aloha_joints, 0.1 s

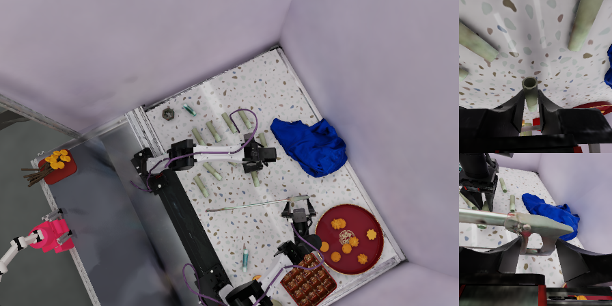R joints 3 104 60 29 -57 -30, 460 -146 174, 48 87 -14, 86 -42 30, 70. L joints -29 128 111 -69 -1 -100, 386 55 72, 7 -2 -100, 95 -32 7, 25. Camera 219 -13 1434, 9 13 -99, 84 -54 0
[-0.502, 2.230, 1.939, -1.209, -0.018, -1.750, 0.28, 0.057, 1.810, 1.043, 0.502, -0.994, -0.531, 0.78]

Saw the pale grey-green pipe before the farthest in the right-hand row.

[-0.597, 2.257, 2.041, -1.193, -0.039, -1.772, 0.00, 0.057, 1.810, 1.043, 0.502, -0.994, -0.531, 0.34]
